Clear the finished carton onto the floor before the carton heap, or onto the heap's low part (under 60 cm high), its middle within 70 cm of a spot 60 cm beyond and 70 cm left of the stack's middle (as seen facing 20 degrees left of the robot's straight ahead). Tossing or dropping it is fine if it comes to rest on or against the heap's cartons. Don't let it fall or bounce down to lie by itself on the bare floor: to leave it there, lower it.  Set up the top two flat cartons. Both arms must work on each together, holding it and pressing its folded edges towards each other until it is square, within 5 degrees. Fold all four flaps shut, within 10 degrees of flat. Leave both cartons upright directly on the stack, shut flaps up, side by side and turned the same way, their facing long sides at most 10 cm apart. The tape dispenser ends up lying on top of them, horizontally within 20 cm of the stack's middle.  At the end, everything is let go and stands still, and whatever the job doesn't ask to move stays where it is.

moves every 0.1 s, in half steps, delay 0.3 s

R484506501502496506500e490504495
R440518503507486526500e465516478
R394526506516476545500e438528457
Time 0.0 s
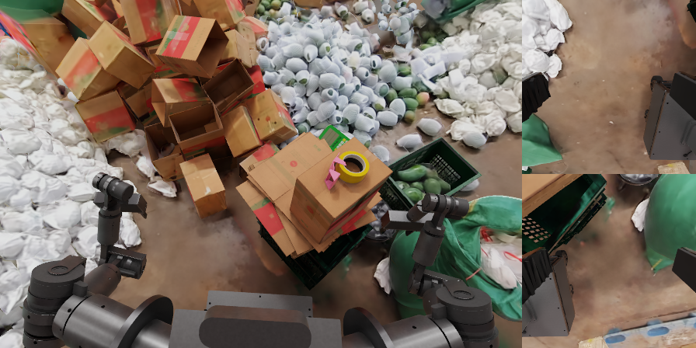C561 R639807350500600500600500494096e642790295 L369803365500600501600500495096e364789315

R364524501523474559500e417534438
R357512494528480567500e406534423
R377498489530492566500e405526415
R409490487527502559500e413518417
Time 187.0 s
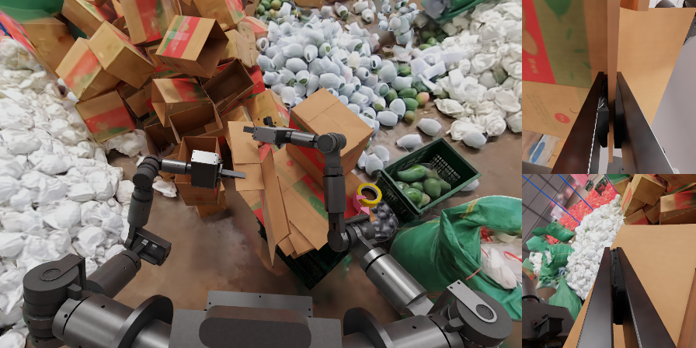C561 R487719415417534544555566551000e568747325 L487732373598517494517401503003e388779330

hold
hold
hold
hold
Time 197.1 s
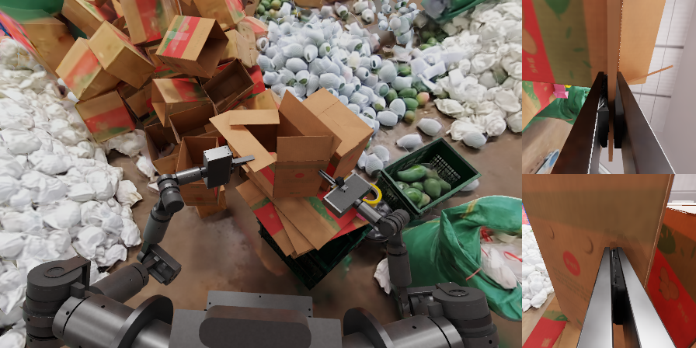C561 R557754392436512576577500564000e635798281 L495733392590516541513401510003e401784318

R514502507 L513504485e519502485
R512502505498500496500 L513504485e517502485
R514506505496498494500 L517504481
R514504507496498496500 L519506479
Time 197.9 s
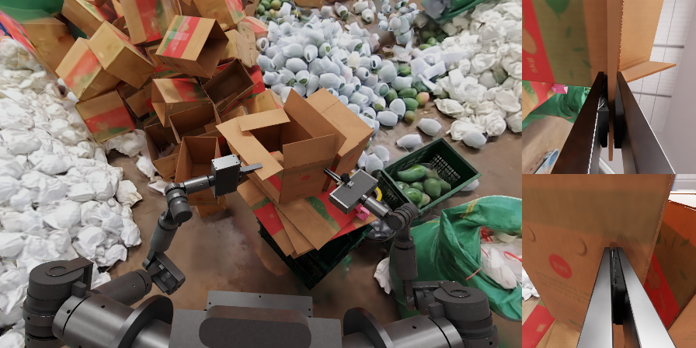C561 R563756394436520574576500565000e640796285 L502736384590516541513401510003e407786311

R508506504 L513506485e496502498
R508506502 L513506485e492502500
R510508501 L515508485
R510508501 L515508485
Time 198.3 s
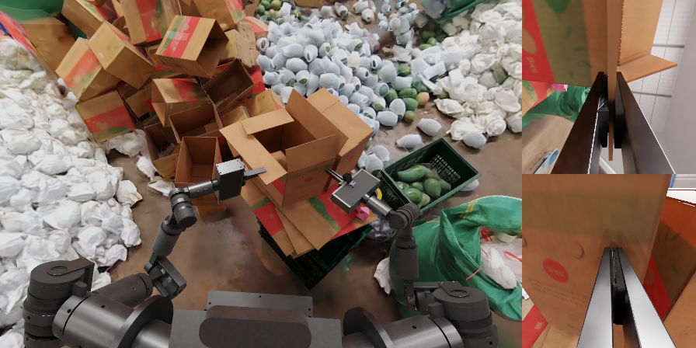C561 R565757395436520574576500565000e640796284 L505737381590516541513401511003e408787308

R508508502 L513508485
R504504502 L508504492
R504504500 L506504494e490500507
R506506500 L509506489e488502505
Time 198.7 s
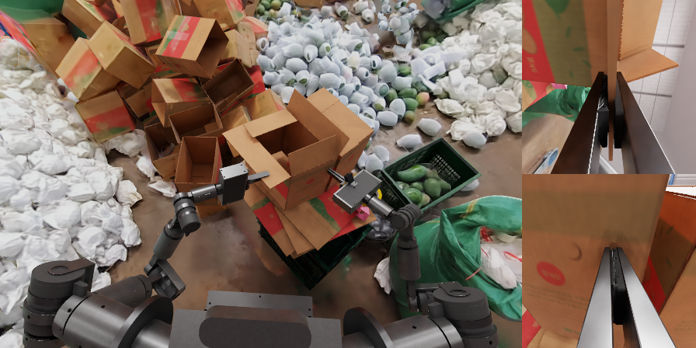C561 R567759395436520574576500565000e642796283 L508739378590516541513401510003e408788307

R506508500 L509508489
R506506500 L508506492
R504504500 L508504492
R504504500500498498500 L508504492
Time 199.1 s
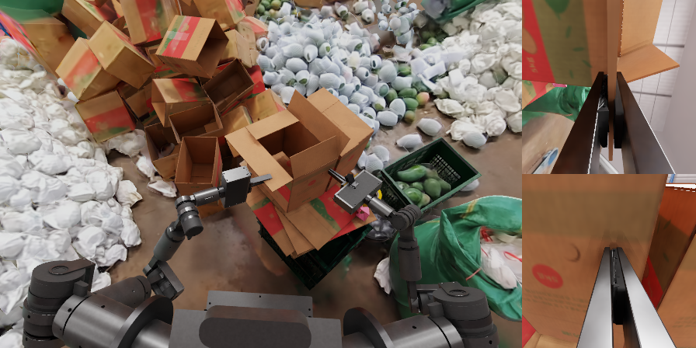C561 R568760395436520574576500565000e643796282 L510740376590516541513401510003e407788306

R504504500 L506504494
R504504500 L504504496e488500507
R502504498 L504504496e486500509
R502504498 L504506496
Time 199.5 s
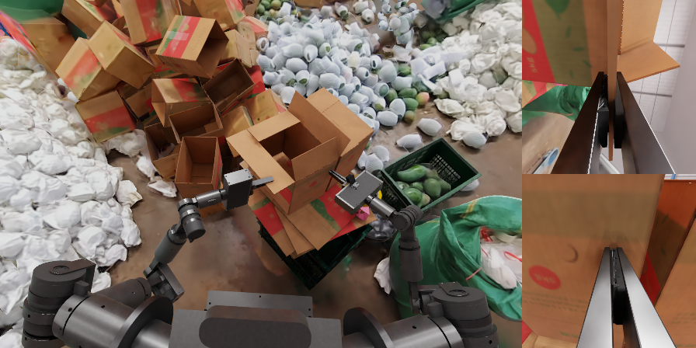C561 R569761395435521573575500566000e644796282 L512741375590516541513401511003e407789305

R504504498 L504504496
R504504498 L504504496
R502504500 L504502496
L504502498
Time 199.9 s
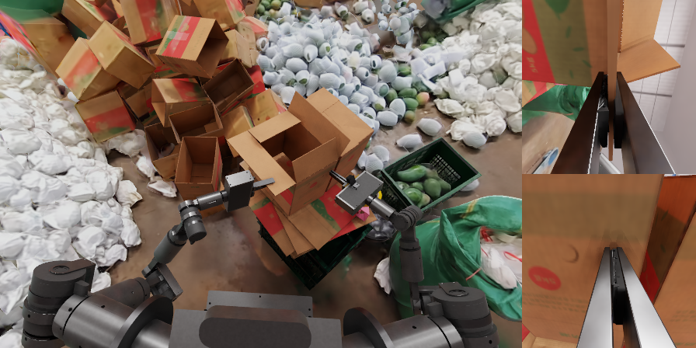C561 R569761395435521573575500566000e645796281 L512741374590516541513401511003e406789305

R502502500 L504502498e492500508
R502502498 L502502498e490500509
R502502498 L500502498
R502504500 L502502496
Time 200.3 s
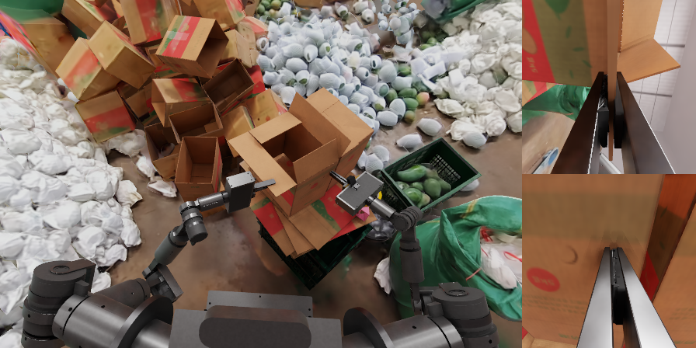C561 R570762395435521573575500566000e645796280 L513742373590516541513401511003e406789304

R502504500 L504504498
R502502498 L504502498
R502502498 L502502496
R504502500 L502502496
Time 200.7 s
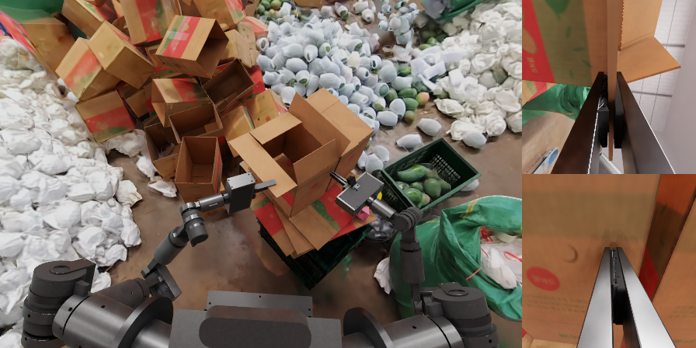C561 R570763395435521573575500566000e646796280 L514743372590516541513401511003e405790304

L504502498
Le494498508
Le492498508
hold
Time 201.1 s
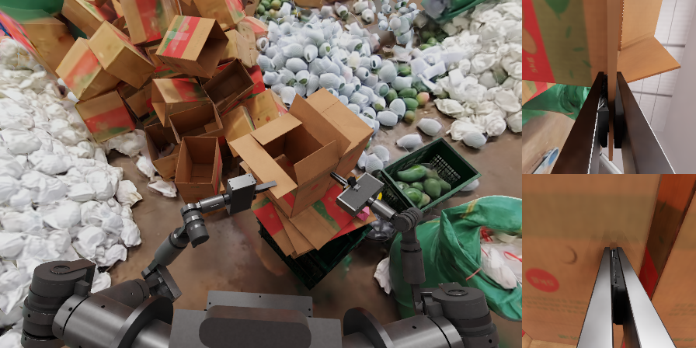C561 R570763394435521573575500566000e646796279 L514743372590516541513401511003e405790304

hold
hold
R498502500
R498502502 L500502500
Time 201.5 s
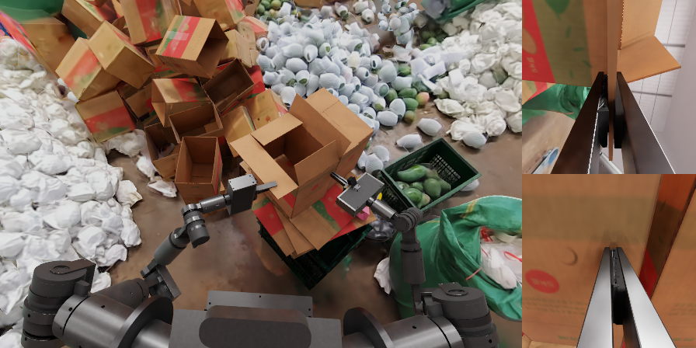C561 R571763395435521573575500566000e646796279 L515743372590516541513401511003e405790304

R498502504
R496502504
R496502502 L500502500
R496502502
R496502502 L500502500
R496502502 L500502500
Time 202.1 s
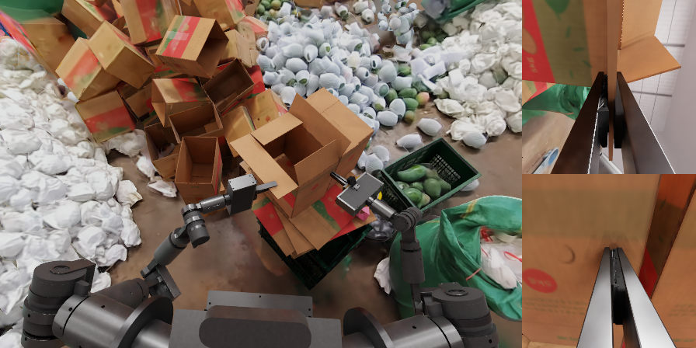C561 R570764395435521573575500566000e646796280 L515743372590516541513401510003e404790304

R496502504 L500502500
R496502504 L500504500
R496502502
R498502502 Le492500508
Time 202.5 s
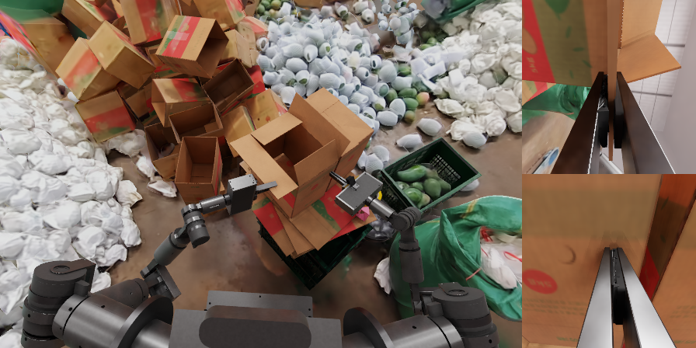C561 R570764396435521573575500566000e645796280 L515744372590516541513401510003e404790304

R498502502 L500502500e492500506
R498504500 L498504500
R498506500 L500506500
R498504500 L500504500
